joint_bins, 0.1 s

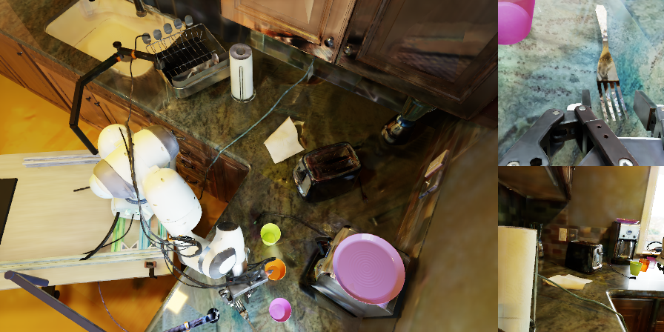R joints -39 19 -9 -131 -101 162 -69, 376 -446 21, 8 -63 -77, -90 -38 21, 48. Camera 375 -519 1281, 5 45 -89, 100 -7 2

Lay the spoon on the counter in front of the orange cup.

129 123 128 124 133 127 122 138
